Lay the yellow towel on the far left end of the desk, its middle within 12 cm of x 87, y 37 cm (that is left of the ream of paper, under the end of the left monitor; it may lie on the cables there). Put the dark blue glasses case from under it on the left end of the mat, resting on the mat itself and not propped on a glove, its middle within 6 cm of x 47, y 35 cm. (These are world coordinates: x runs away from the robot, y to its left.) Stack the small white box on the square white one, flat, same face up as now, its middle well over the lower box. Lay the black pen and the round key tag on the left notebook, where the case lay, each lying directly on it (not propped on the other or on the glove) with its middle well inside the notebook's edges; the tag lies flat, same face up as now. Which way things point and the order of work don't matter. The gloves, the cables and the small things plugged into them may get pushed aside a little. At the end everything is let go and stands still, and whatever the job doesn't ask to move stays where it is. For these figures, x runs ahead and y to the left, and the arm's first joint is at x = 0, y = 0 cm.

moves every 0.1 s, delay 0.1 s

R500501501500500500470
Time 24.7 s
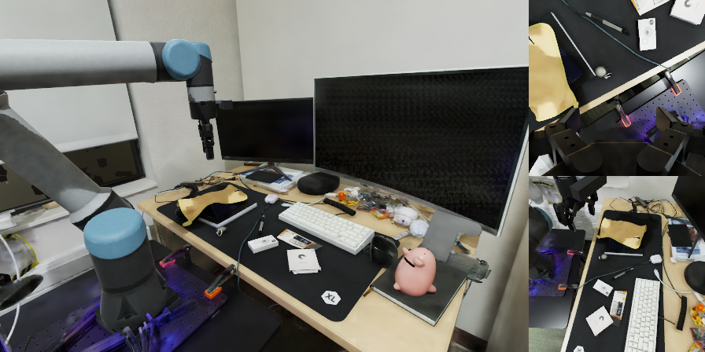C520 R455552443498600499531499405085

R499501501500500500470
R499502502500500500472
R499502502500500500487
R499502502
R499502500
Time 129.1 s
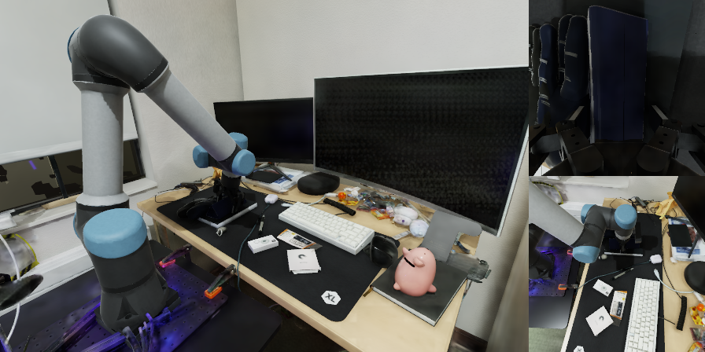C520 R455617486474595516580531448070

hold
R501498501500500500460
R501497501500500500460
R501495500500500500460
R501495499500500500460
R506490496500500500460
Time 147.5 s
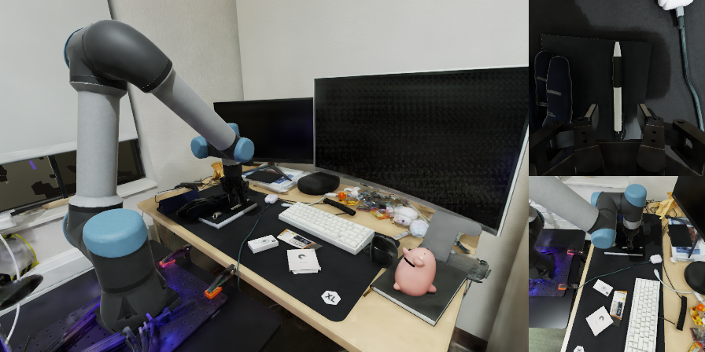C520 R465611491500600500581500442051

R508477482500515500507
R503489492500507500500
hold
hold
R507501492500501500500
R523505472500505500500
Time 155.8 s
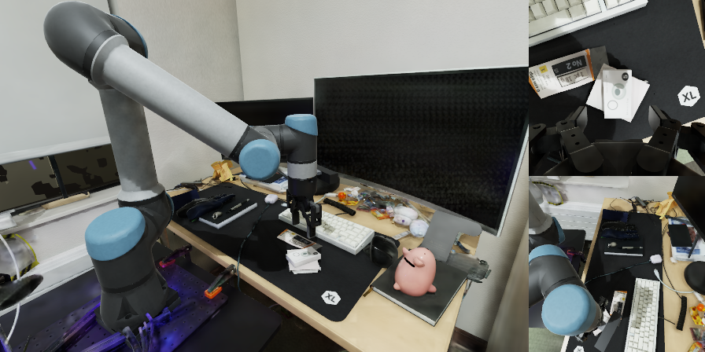C520 R522598407500600500541500409070

done
